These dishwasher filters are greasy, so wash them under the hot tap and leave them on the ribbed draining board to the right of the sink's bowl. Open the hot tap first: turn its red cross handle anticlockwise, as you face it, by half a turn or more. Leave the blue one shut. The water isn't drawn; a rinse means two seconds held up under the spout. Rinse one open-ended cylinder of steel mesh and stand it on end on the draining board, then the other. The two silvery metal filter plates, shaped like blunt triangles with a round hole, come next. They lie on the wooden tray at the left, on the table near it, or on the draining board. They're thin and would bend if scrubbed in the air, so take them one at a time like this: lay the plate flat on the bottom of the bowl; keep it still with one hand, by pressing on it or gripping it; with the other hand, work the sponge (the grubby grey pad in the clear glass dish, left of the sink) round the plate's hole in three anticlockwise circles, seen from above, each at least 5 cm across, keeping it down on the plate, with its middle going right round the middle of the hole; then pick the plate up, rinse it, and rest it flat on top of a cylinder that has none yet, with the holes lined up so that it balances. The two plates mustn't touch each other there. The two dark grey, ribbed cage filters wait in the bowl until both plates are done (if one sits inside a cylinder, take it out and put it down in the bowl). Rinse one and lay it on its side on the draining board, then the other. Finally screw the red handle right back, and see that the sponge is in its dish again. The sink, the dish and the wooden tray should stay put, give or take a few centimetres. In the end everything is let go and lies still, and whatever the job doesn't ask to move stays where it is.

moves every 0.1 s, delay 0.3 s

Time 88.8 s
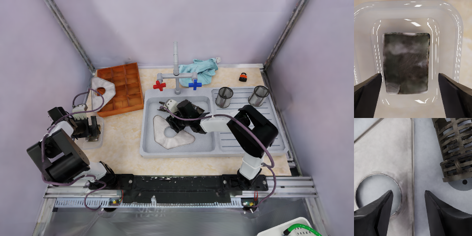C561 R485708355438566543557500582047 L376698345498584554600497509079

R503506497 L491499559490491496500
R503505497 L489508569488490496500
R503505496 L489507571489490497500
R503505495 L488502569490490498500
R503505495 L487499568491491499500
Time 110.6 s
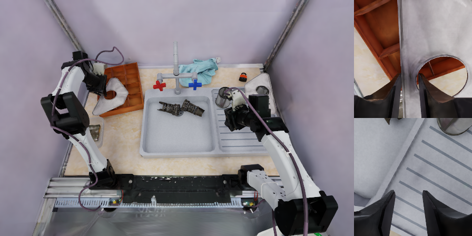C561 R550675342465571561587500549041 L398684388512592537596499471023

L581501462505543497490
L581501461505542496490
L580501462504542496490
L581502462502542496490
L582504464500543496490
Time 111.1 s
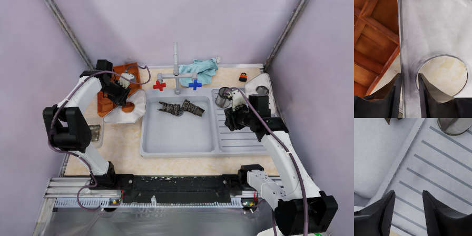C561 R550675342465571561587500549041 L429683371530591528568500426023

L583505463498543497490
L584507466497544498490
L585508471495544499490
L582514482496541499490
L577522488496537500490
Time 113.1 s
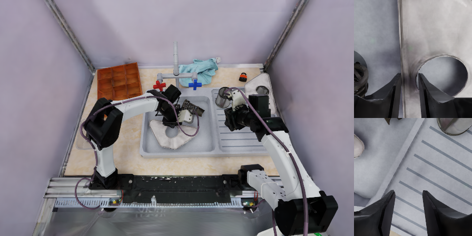C561 R550675342465571561587500549041 L488705351543590493477503403023

L499517495495502500490
L499515495495501500490
L498509497497501500490
L499502499
hold
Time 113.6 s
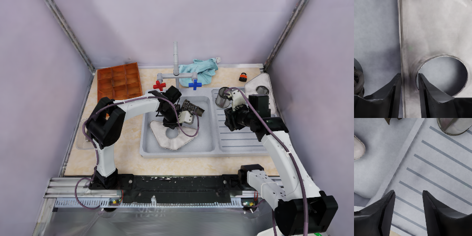C561 R550675342465571561587500549041 L487708349542590489476499403023

hold
hold
hold
R500500500500500500467 L500499500500500500540
R500500500500500500467 L500499500500500500540
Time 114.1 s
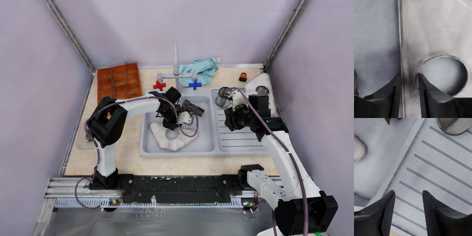C561 R550675342465571561587500549041 L487709349543590487475498403023

R500500500500500500476 L500499500500500500540
L499500500500499501521
L499500500500499501517
L499500500500499501510
hold
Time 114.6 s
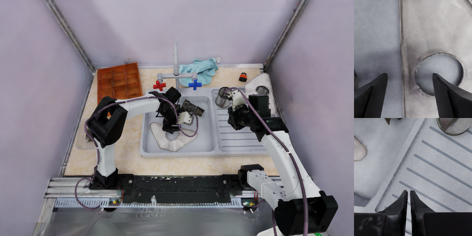C561 R550675342465571561587500549006 L487709349543589487475498403070

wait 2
R486503502496501506500
R472507505492503513500
R446517506485502521500 L495489498499498502500
R427524507479502528500 L492478495498497502500
R414530504475501531500 L481464494499490501500
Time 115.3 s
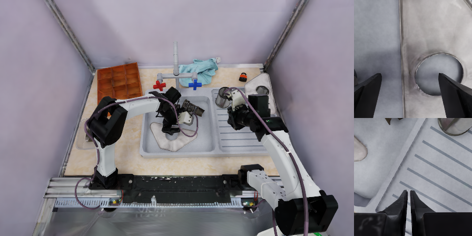C561 R548676342463572559587503550006 L487709349543589487475498403080

R410535501471500533500 L473449496502484499500
R420534498473501529500 L454448494504475497500
R430530498475501525500 L436458488504468497500
R451521497482501518500 L421479481502463499500
R467514496487500512500 L417491482501461500500
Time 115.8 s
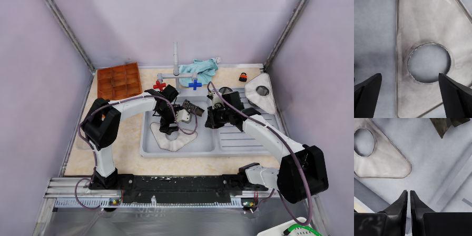C561 R520691343441574534579543544006 L482698347545589492486498401080

R482503498493500508500 L418495488502461500500
R490497498497500506500 L419495493503460499500
R494495498498500505500 L419495500505459499500
R495496498498500504500 L418495503505459499500
R496497497498500503500 L417496506505458500500
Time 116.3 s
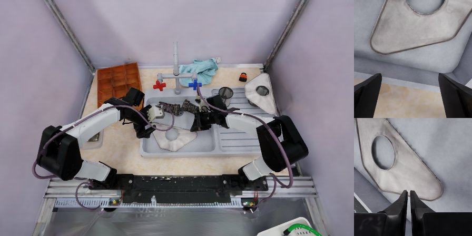C561 R508699342433571522573558536006 L449692340545588514535497406080

R497497496498500503500 L416497508504458500500
R498498496 L416498507503457499500
R499499497 L415498507504457499500
R500500497 L415498507505456499500
R501501498 L415498508506456499500
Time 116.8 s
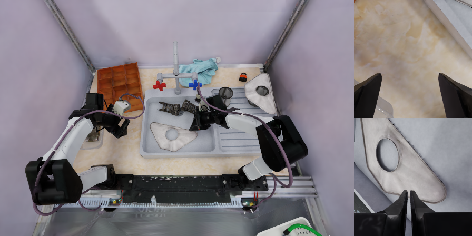C561 R507698343431569522572560535006 L415690342530586542581500442080

R501501498 L426499508505462499500
L434498509505468500500
L451494511505478502500
L463493511505485503500
L476493510504492504500
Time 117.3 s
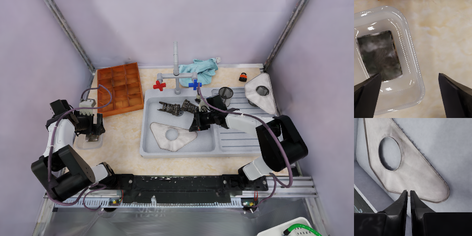C561 R507698342430568521571562534006 L386692341506585553600496494080

L483493508503495504500
L487493508502497504500
L488493508502498504500
L488494507502498504500
L489495507502499504500
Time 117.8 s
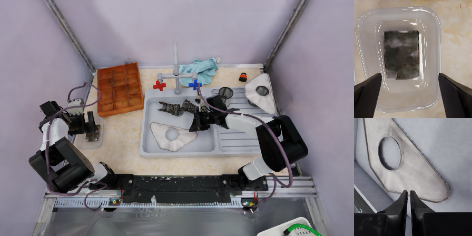C561 R507699342430568521571562534006 L380692343501584555600495505080

L491496506502499504500
L493496504502499503500
L496498502
L498499501
hold
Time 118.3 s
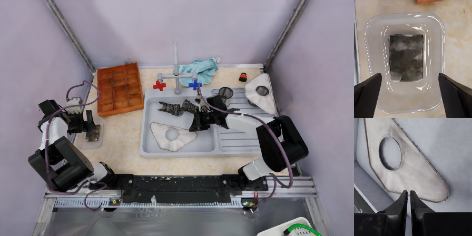C561 R507698342430568522571562535006 L377691344498583556600498506080

hold
hold
hold
R500507503501500500500 L497508504501504502500
R499514505503500501500 L493516508503508504500
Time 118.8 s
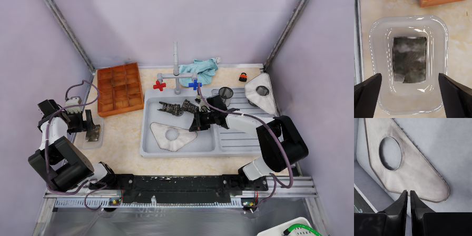C561 R507698342430568522571562535006 L377690345497583556600499506080

R499522504 L493532507503508503500
R500528503501500500500 L497546503502508501500
R501527502 L505546498500507499500
R501522502499500499500 L508537499500506498500
R501515502 L508523500501505498500
R501512502499500499500 L507517500501504498500
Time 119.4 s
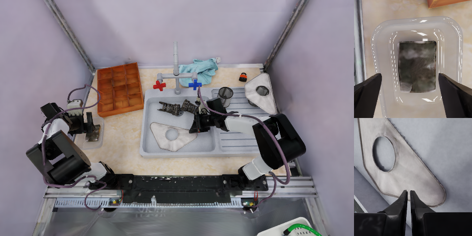C561 R507704341430568522571562535006 L374701345497583556600501504080

R506518497497501496500 L508514498500504498500
R512525492494501492500 L508511497500504498500
R512523493495501493500 L509510496499504498500
R509518495496501494500 L509509496499504498500
R509517495496501494500 L509509495499503498500
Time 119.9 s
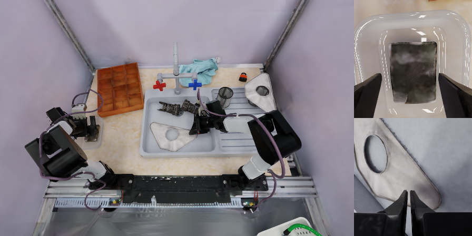C561 R507708341431569522571561534006 L374705346498582557600501502079

R509517495496501494500 L509509495499503498500
R509517495496501494500 L509508496499503498500
R508516495496500495500 L506505498499503498500
R508516495496500495500 L504501500
R508516495496500495500 L502500501
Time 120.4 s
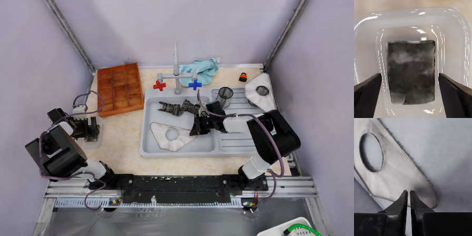C561 R507708341431569522572561534006 L375707345499583556600500501079

R508516494496500495500 L502499501
R508516494496500495500
R508516494496500495500
R508516494496500495500
R510519493495501493500 L500499500500499500466
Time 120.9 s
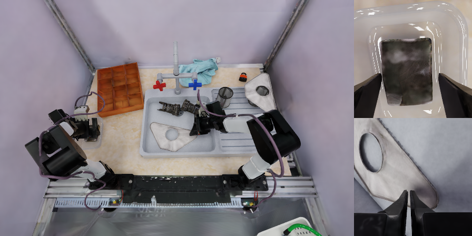C561 R507708341431569522572561534006 L376708345501583556600499499079

R513522491494501492500 L500499500500499500466
R515526489493501491500 L500499500500499500475
R517529487493501489500 L500499499500499500490
R520532485492501488500 L505489494497500498490
R522535482491502486500 L511480489495500495490
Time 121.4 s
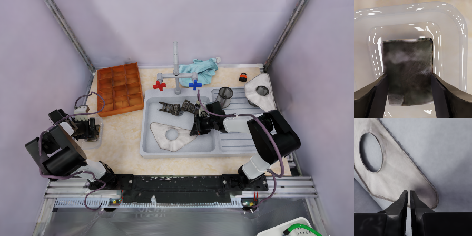C561 R507708341431569522572561534006 L376708345501583556600499499057

R525538480490502485500 L516458492495503497490
R527541478489502484500 L518438499497505500490
R530543476488502482500 L529439510500511503490
R532546474487502481500 L541452514501515505490
R534549472487502479500 L562475507498517503490
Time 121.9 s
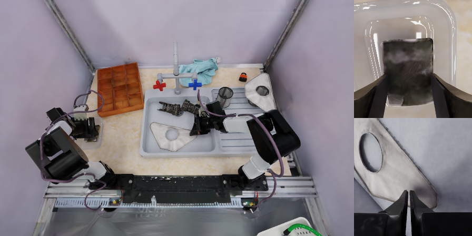C561 R508708341431569522572561534005 L378699344504584554600497497057

R537551470486502478500 L573487502496517502490
R539554468486502477500 L578490498498516503490
R541555466485502475500 L579494495499513503490
R544557464484502474500 L579499492499512502490
R546559462484502473500 L578501494499510501490
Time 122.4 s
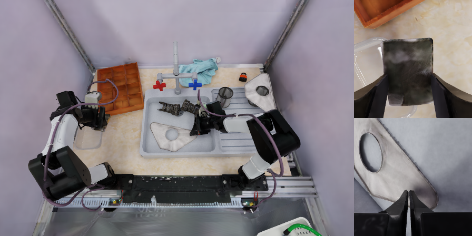C561 R508708341431569522571561534004 L403685350517582555595502468057

R546558462484502473500 L578504498500510501490
R546558462484502473500 L578505502501511500490
R545557464484502473500 L580508508503512499490
R545557463484502473500 L582509513504512498490
R545557463484502473500 L581512518506512497490
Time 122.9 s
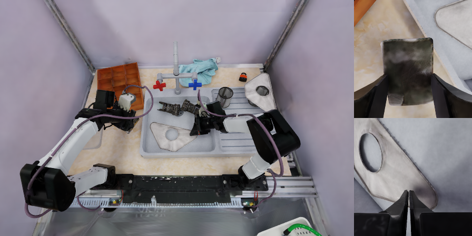C561 R508709341431569522571561534004 L439685345532583546581500442057

R545557463484502473500 L581513522508512495490
R545557464484502473500 L563520522509508496490
R545557464484502473500 L546525520508504496490
R545557463484502473500 L526521518508500497490
R545557463484502473500 L514519515507498498490
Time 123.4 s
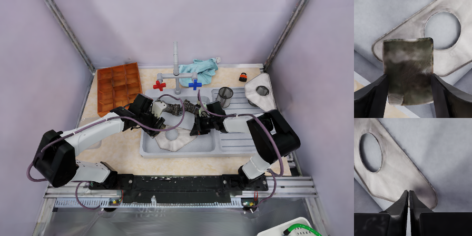C561 R508709341431569522571561534004 L469696342542585532565496424057

R545557463484502473500 L505515509505498500490
R545557464484502473500 L501512506503498501490
R545557463484502473500 L501506506503498501490
R545557463484502473500 L501503507504498501490
R545557463484502473500 L500502506504498501490
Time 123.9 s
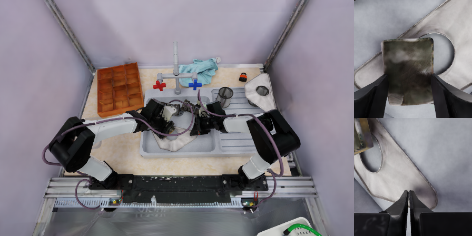C561 R508709341431569522571561534004 L474704344544584532563497422057

R545557463484502473500 L500502506504498501490
R545557464484502473500 L500502505503498501490
R545557464484502473500 L500502505503498501490
R545557464484502473500 L500502505503498501490
R545557463484502473500 L499502504
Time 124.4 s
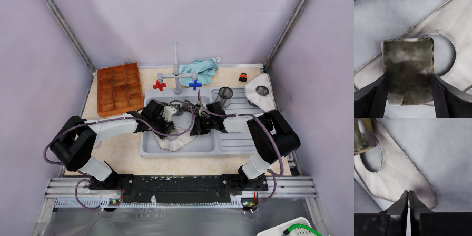C561 R508709341431569522571561534004 L475705344544583533563497422057

R545557463484502473500 L499501502
R545557463484502473500 L499501501
R545557463484502473500
R545557463484502473500
R545557463484502473500
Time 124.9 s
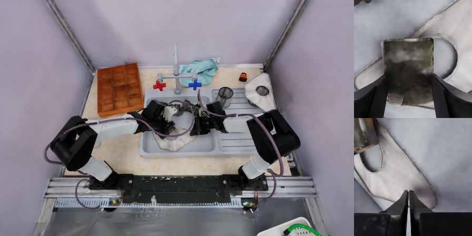C561 R508709341431569522571561534004 L475705345544583535564499423057

R545557463484502473500 L494504491
R545557464484502473500 L490508482
R545557464484502473500 L492506470
R545557463484502473500 L495504459497500502490
R545557463484502473500 L503504454495501503490
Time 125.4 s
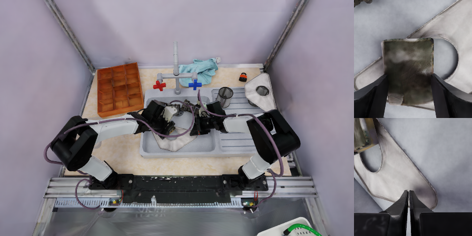C561 R508709341431569522571561534004 L475705345545581537564500423057

R545557463484502473500 L511504453493501503490
R545557464484502473500 L519506461492500503490
R545557463484502473500 L524506471493499503490
R545557463484502473500 L527506487493498503490
R545557463484502473500 L531504498493498502490
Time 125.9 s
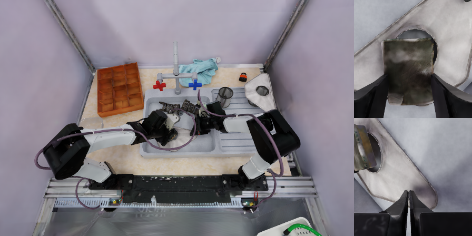C561 R508709341431569522571561534004 L479705334546579540563503422056

R545557464484502473500 L530503508493499501490
R545557463484502473500 L529501515494500499490
R545557463484502473500 L520501523495501499490
R545557463484502473500 L512500529496501498490
R545557463484502473500 L499500532496502498490
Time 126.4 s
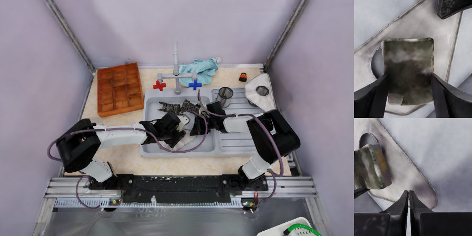C561 R508709341431569522571562534004 L489705335541582540565504424056

R545557463484502473500 L487500534498502499490
R545557464484502473500 L474501530
R545557463484502473500 L466502523500503502490
R545557463484502473500 L462505510499504502490
R545557463484502473500 L456506500500504503490
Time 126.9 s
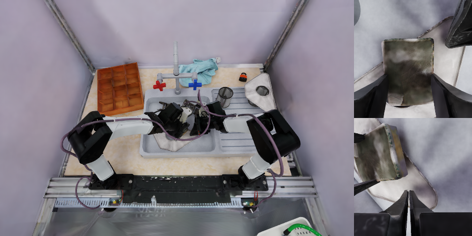C561 R508709341431569522571562534004 L490705346544582537566498425056

R545557464484502473500 L454505485499504504490
R545557464484502473500 L455506474498503506490
R545557463484502473500 L465506462497504506490
R545557463484502473500 L475504456496504506490
R545557463484502473500 L488504455496503505490
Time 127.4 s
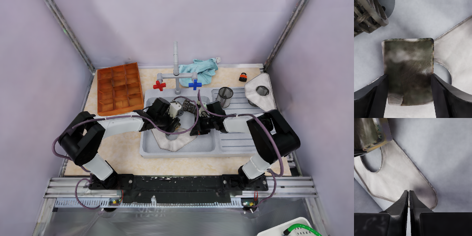C561 R508709341431569522571562534004 L479704349546579539567498425056

R545557464484502473500 L499505454496503505490
R545557464484502473500 L512505459495502504490
R545557463484502473500 L518506464495500503490
R545557463484502473500 L524506476495499503490
R545557463484502473500 L528506487495498503490
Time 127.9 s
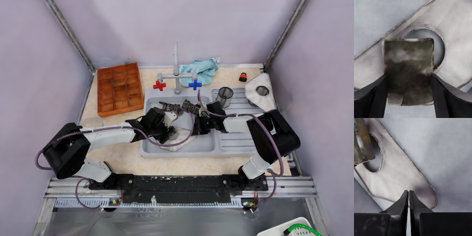C561 R508709341431569522571562534004 L477705336545580539564502423056

R545557464484502473500 L532505499494499502490
R545557464484502473500 L533503506494500501490
R545557463484502473500 L526502515494500500490
R545557463484502473500 L520501522495501500490
R545557463484502473500 L508501527495501500490
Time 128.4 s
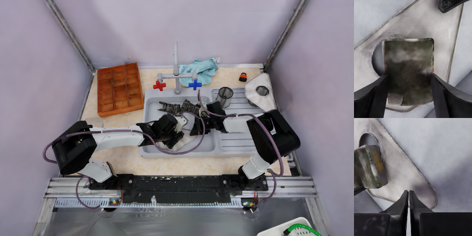C561 R508709341431569522571562534004 L488705334543581540565503424056

R545557463484502473500 L499501532496502499490
R545557463484502473500 L484501532497502500490
R545557464484502473500 L474502530499502501490
R545557464484502473500 L465503521499503502490
R545557464484502473500 L461504512499504503490
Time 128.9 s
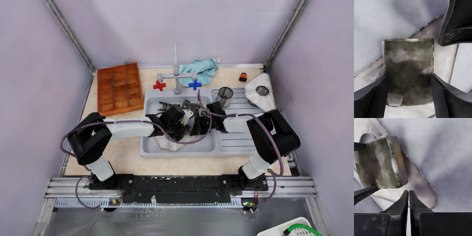C561 R508709341431569522571562534004 L493705343544582537566498425056

R545557463484502473500 L459505497499505503490
R545557463484502473500 L453505486499504505490
R545557463484502473500 L456505473498503506490
R545557463484502473500 L462505464497503506490
R545557463484502473500 L476505457496504505490
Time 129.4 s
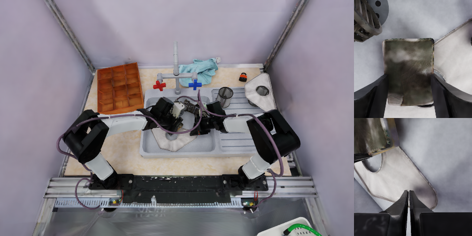C561 R508709341431569522571562534004 L483704350547580539566498425056

R545557464484502473500 L485504455496503505490
R545557463484502473500 L500504455496503504490
R545557464484502473500 L510504456495502504490
R545557463484502473500 L519505465495501503490
R545557463484502473500 L524504472495499503490
